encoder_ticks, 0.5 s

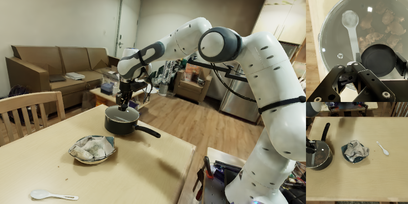R joints -17 43 -3 -86 3 129 -15, 676 -230 134, 0 0 -100, 7 100 0, 56. Camera 287 525 572, 25 -88 -40, -92 -35 20
1857,2533,2018,1069,2079,3513,1872,56

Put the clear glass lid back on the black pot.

1851,2520,2019,1043,2077,3526,1869,15
